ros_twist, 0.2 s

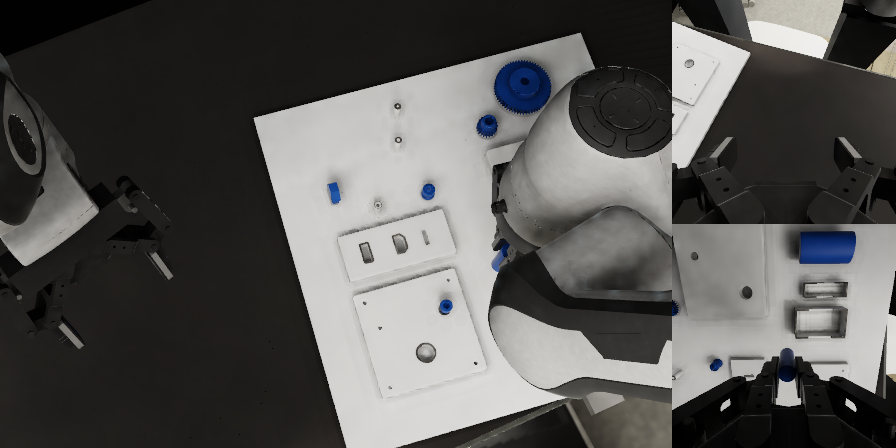R 337 -227 109, 3 5 -100, -99 16 -2, 15. L 421 119 189, -46 -12 -88, -26 97 0, 85. Camera 168 33 1017, 28 -13 -95, -42 -91 0

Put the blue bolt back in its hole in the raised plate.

right_twist: {linear: {x: 0.049, y: -0.107, z: -0.003}, angular: {x: 0.02, y: 0.00, z: 0.01}}
right_gripper: {position: 0.000}
left_twist: {linear: {x: 0.000, y: 0.000, z: 0.000}, angular: {x: 0.00, y: 0.00, z: 0.00}}
left_gripper: {position: 0.085}
